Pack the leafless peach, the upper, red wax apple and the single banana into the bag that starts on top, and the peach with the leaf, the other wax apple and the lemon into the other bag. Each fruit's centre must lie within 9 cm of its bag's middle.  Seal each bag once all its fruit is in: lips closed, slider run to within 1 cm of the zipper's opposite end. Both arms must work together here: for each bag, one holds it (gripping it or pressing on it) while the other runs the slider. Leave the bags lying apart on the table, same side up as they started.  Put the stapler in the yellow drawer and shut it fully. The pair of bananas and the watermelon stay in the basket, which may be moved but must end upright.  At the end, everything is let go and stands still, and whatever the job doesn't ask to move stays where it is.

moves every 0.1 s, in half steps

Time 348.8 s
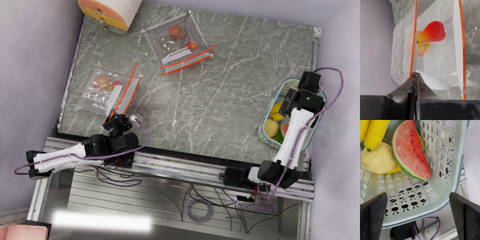C579 R615789307539592505582469452083 L436800319503536593563572470002

R509490492489500493500
R506494495491500495500
R503500497492500496500
hold
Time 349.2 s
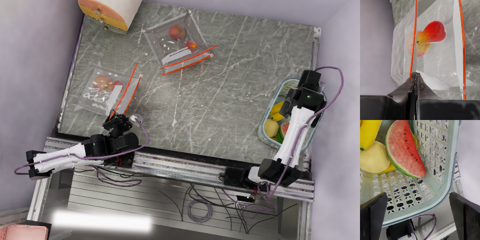C579 R616788306541591502581464453083 L436800319503536593563572470002

hold
hold
hold
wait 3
R500522482498490510500
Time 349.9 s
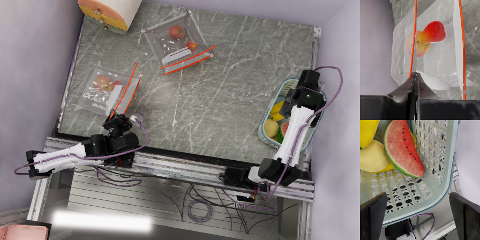C579 R616788306542591501581463454083 L436800319503536593563572470002

R500544462495480519500
R500546462495482519500
R497560461498484520495
R495564475504484517495
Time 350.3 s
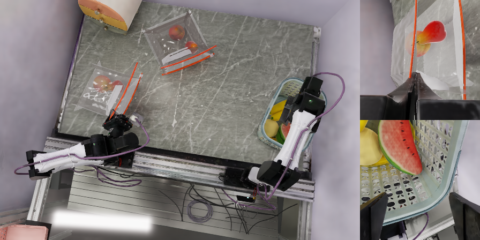C579 R616794300535594498586467461080 L436800319503536593563572470002

R492586481504486515500
R496588488506490511500
R499568498509496508500
R501556504511498504500
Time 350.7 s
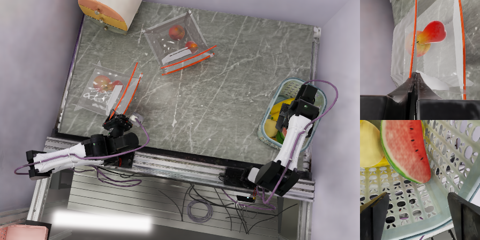C579 R615806298531595498589470466078 L436800319503536593563572470002

R504548505513500503500
R500548497510500502500
R499540496508500504500
R499532496508500504500
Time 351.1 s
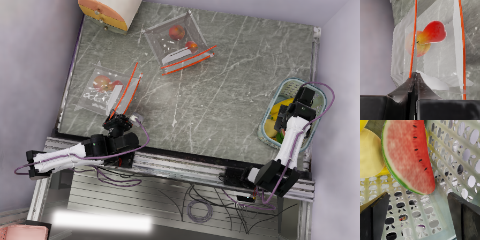C579 R616812298531595499589470466078 L436800319503536593563572470002

R499528496508500504500
R498528494508500504500
R496530493507500505500
R496530493507500505500
